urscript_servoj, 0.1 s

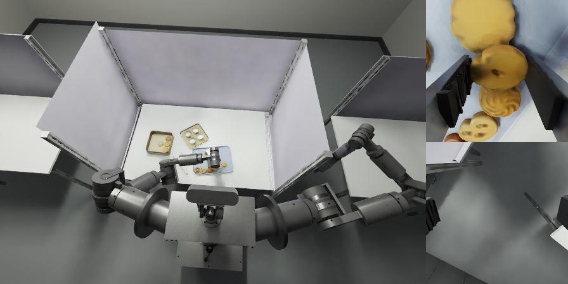R joints 80 25 -57 -111 115 105 9, 291 -608 371, 1 0 -100, 64 -77 1, 96. L joints 40 102 -21 -63 -41 101 -29, 362 14 30, 0 0 -100, -81 -59 0, 40. Camera -146 -4 1428, 46 2 -89, 7 -100 1
servoj([1.3974, 0.4314, -0.9990, -1.9346, 2.0117, 1.8363, 0.1572]) # right
rq_move(0) # right
servoj([0.6990, 1.7802, -0.3619, -1.0956, -0.7194, 1.7612, -0.5010]) # left
rq_move(149) # left

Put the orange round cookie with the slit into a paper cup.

servoj([0.6708, 1.7857, -0.3833, -1.1336, -0.7362, 1.8170, -0.5184]) # left
rq_move(155) # left
